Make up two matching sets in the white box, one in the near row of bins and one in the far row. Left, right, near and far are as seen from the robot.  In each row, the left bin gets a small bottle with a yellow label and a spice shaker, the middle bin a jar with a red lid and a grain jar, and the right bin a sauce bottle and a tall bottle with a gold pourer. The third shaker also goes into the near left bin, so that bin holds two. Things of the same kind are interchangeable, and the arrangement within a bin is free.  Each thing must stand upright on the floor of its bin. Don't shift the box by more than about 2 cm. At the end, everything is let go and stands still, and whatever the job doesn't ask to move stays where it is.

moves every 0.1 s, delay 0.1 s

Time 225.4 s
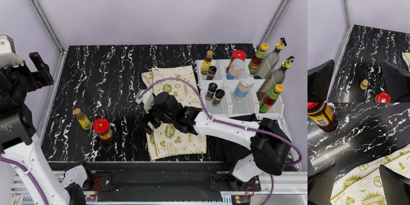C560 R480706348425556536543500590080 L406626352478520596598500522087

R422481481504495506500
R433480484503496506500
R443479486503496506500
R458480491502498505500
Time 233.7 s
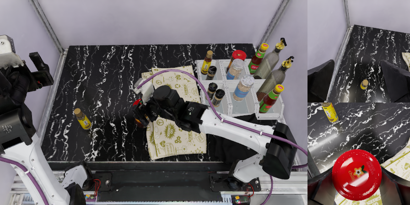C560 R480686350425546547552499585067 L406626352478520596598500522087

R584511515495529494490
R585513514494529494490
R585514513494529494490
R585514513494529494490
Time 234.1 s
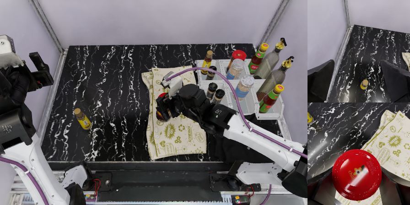C560 R507681355439545566574500568067 L406626352478520596598500522087

R585515512494529494490
R585517511493529494490
R584518511493528494490
R583519510492528495490
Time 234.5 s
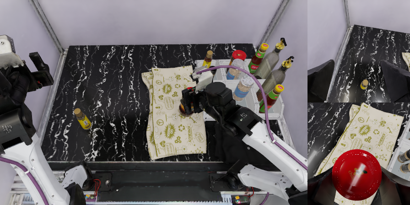C560 R531678360458544580589501546067 L406626352478520596598500522087

R581519509492527495490
R579519507491525495490
R575519507491522496490
R573518507491521497490
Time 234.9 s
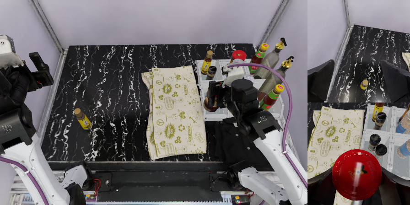C560 R558677365484543589599501517067 L406626352478520596598500522087

R570519510491519497490
R567519513491518498490
R558522521492515499490
R550524529493512500490
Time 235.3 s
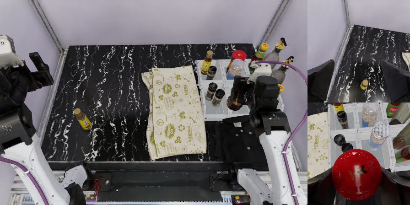C560 R582679367508547588600500491067 L406626352478520596598500522087

R535522535496507500490
R524519537499503500490
R513516534
R508515530
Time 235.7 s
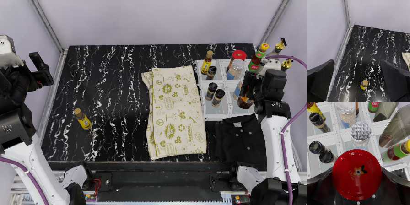C560 R594685375517551584598499480067 L406626352478520596598500522087

R504513520
R503512513
R502512507
R502513504497501501490
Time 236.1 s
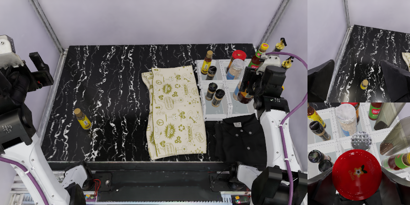C560 R595685380517548586598499481067 L406626352478520596598500522087

R502515503496501501490
R502515503496501501490
R501515503496501501490
R501512501496501501490
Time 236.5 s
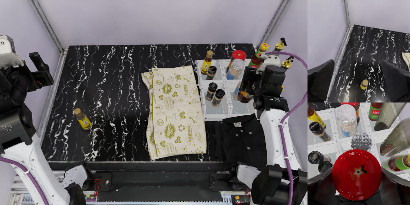C560 R595687381517549586598499481067 L406626352478520596598500522087

R501506500
hold
R500498499
R500498499
